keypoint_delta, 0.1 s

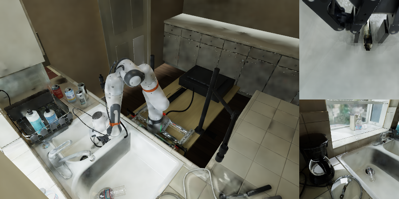R -346 1181 807, 1 100 2, -91 0 42, 35. Camera 1001, 0 66 75, 100 0 0

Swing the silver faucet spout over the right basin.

R498500499504500499496500503
